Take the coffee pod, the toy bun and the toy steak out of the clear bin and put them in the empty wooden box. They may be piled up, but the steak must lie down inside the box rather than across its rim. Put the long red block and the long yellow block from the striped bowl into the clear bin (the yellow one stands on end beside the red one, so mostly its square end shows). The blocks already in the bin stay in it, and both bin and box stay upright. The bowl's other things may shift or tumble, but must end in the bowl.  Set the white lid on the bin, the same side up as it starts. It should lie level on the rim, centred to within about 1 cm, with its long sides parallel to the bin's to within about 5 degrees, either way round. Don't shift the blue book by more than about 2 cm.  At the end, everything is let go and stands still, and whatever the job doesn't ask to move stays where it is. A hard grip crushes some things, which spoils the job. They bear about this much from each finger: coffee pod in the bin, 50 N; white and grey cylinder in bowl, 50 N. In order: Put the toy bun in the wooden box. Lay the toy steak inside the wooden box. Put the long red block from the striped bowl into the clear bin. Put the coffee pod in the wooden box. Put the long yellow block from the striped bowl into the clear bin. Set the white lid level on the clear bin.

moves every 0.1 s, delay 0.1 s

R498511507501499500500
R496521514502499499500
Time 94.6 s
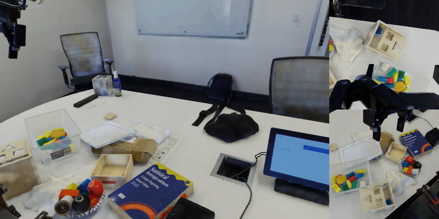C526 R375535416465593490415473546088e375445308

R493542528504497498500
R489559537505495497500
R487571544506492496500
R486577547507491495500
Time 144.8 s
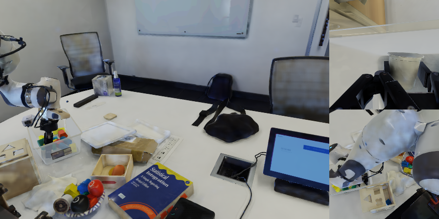C526 R359655451489592463449527582047e370516384

R503475508
R507465509499502500490
R511457509499503500490
R525444506501507499490
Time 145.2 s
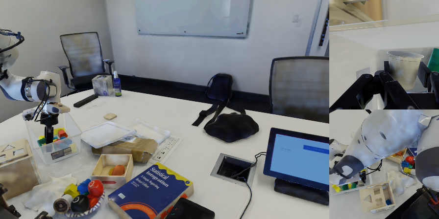C526 R360650455489593465449525583047e370513384

R536434501502509499490
R550432489503513500490
R559434479503515500490
R565444468505516500490
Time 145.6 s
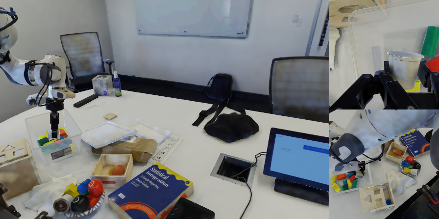C526 R372631458488595470457522587047e374499380

R567454461506516500490
R567467454507516500490
R566475451508516500490
R566487448508516500490
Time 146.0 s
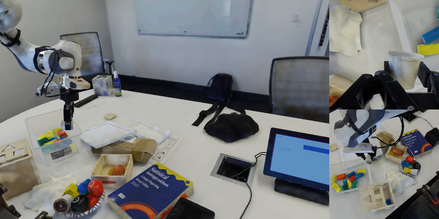C526 R395618450484596479473517595047e382482371

R565494448508515500490
R563506449508515499490
R561515451508514499490
R555530456508512499490
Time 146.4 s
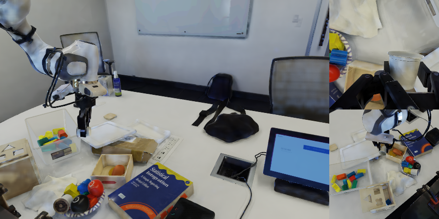C526 R417618434483598489490509599047e390473363

R551541460507511500490
R539552471506509500490
R529561483505507500490
R515563498503503500490
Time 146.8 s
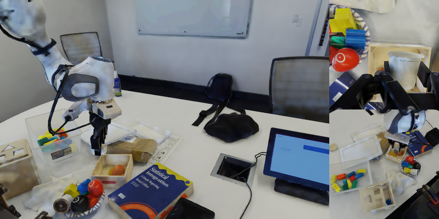C526 R432627420483599497502503600047e397473361

R505563508
R499555516
R499548521503499502490
R500538522503499502490
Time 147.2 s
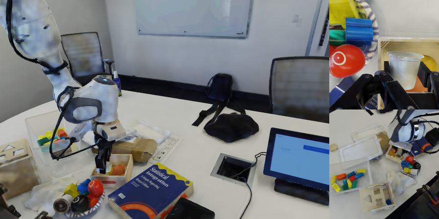C526 R436644414484599498506503600047e404484367

R501531521503499502490
R502522520503500502490
R501515520503500502490
R500510519503500502515
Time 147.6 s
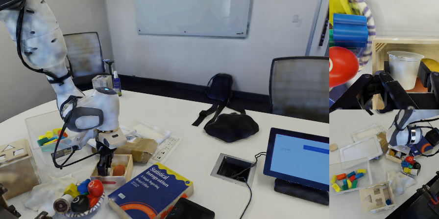C526 R436651414485599498505503600047e406490370

R499508518503499502515
R499507518503499502515
R498507517503499502507
R499507514
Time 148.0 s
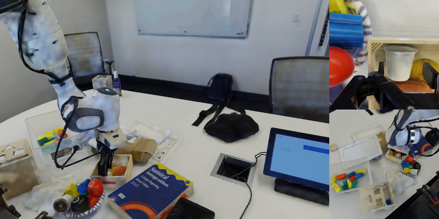C526 R436652416484599499505502600061e406491370

R500506509
R501504504
R501502502
hold
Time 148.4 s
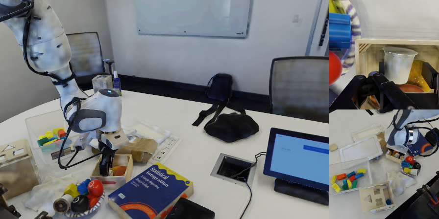C526 R436654419483599501505500600060e408493370

R499498499
R499498499
R499498498
R499498498
R499498498
R499498498
R499498498
R499498498
R499498498
R499498498
R499498498
R499498498
R499498498
R499498499
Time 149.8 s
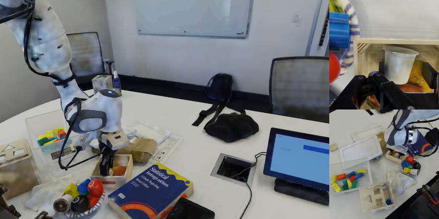C526 R436654419483599501505500600060e408493370

R499498499
hold
hold
hold
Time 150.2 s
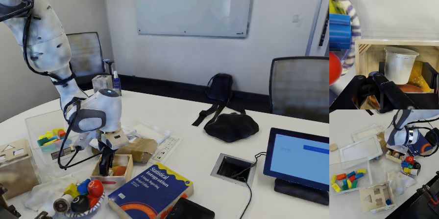C526 R436653419483599501505500600060e408492370

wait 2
R502489500
R503477500
R502455497
R500438494499500498500
R485432480499499495481
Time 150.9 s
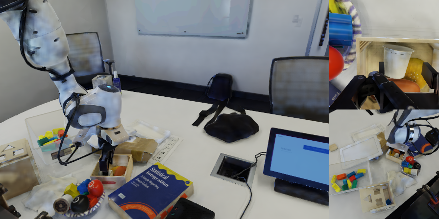C526 R437648420484599501504499600060e406488368

R471433468498499493481
R453449451498498491485
R444463441499498489494
R443482438499499489500
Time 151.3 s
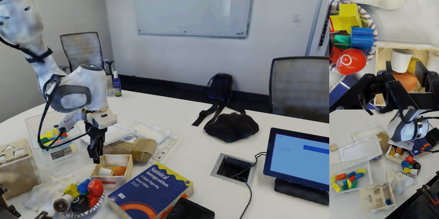C526 R429631413490599500500500600041e396473361

R447494440499499490500
R462506454500500493500
R474515468501501495500
R489519485502503497500
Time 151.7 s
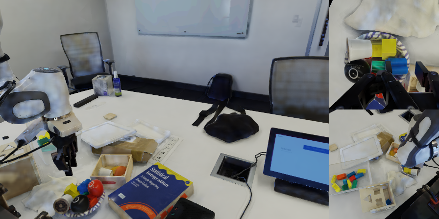C526 R413630395498600498496502600042e387465356

R499522497502504498500
R505518504502504499500
R506514507502503499500
R506510509502503500500
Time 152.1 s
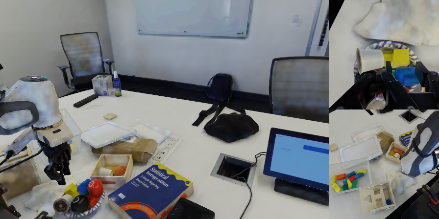C526 R410633390500600498497502600042e388467357

R505508511
R505506512
R505506512
R504506509
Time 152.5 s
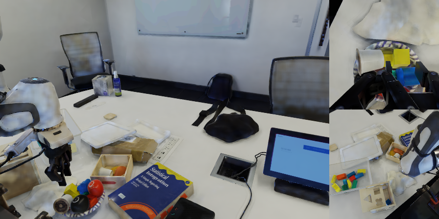C526 R410634391500600499499501600042e390468358

R503506506
R502504502
R501502501
hold
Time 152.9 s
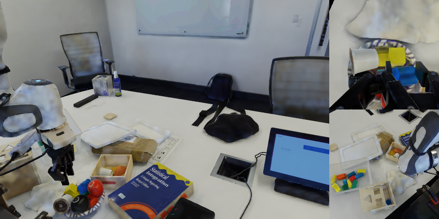C526 R411636393500600500500500600042e391469359

R499498500
R499498499
R499498499
R499498499
R499498499
R499498499
R499498499
R499498499
R499498499
R499498499
R499498499
R499498499
R499498499
R499498499
hold
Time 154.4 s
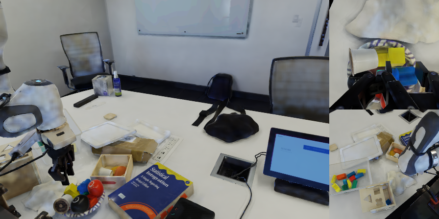C526 R411636393500600500499500600042e391470360

hold
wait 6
R499503498500498500500
R498505497500496500500
R498505497500496500500
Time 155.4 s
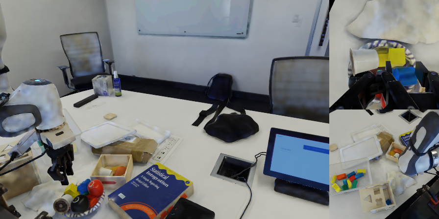C526 R411636393500600500499500600042e391469359

R499508498500497500500
R501511499
R503514500
R503515500
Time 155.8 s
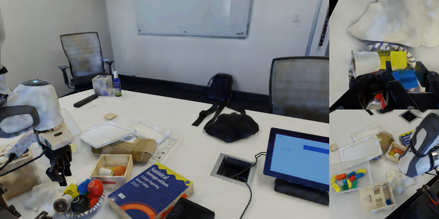C526 R409636392500600500497500600042e390469359

R504517501
R504518502
R504519504
R504518505
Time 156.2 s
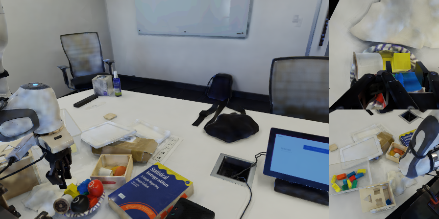C526 R409638391500600499496501600042e392471361

R503519505
R503519506
R503519505
R503519505
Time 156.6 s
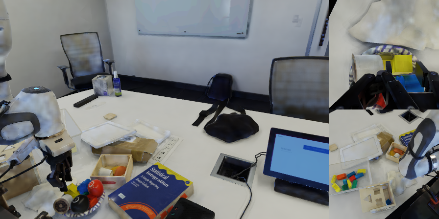C526 R409641391500600499496501600042e394474363

R503519505
R503519505
R503520506
R503519506
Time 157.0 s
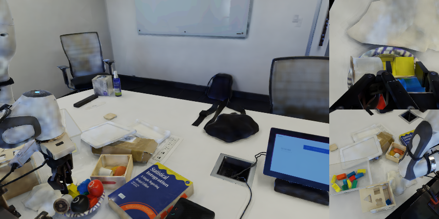C526 R409644391500600499497501600042e395476364

R503517505
R503514504
R503512504
R503510504
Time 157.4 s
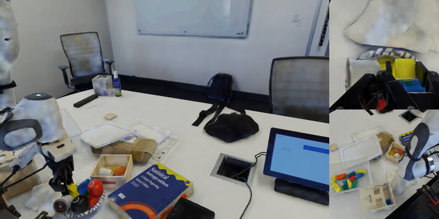C526 R410646391500600499497501600042e396478366

R502509504
R502509504
R502509504501499500460
R502507503500499500460
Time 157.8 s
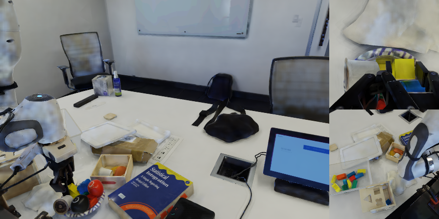C526 R410647391500600500496500600040e397479366

R501504502500499500463
R500502501500500500471
R500502500500500500471
R500502500500500500471
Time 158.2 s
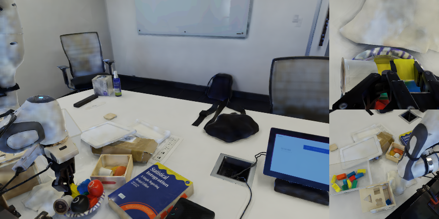C526 R410648392500600500496500600029e398480367

hold
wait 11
R497489500
R494477499
R489458503499499501490
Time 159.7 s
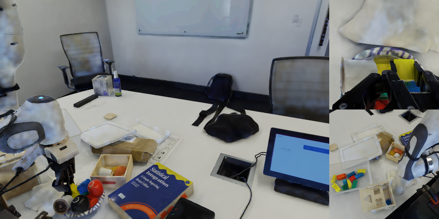C526 R410648392500600500495500600029e398480367

R483440505499498502490
R472428520498496505490
R462423532498495507490
R453427544497492510490
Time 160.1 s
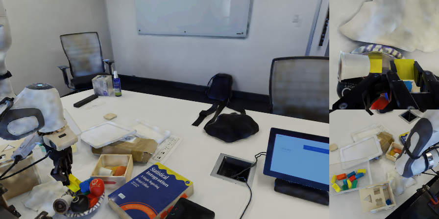C526 R407638397498600499490501599029e389472362

R449433550496490512490
R450444554494489514490
R454452557494488514490
R455462561493487515490
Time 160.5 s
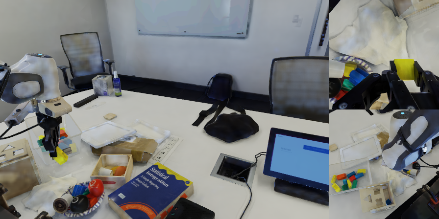C526 R394622411489599496478502598029e380462353

R453470564493486515490
R449484568493484516490
R447497570493483516490
R450518569493483515490
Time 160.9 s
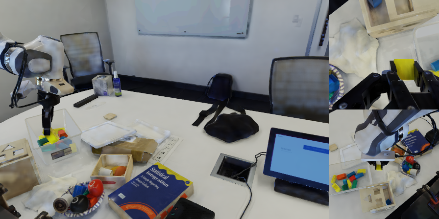C526 R379611432474596487462503593029e379466357

R453534567493484515490
R460554558493486514490
R466567550494487513490
R475570536495490510490
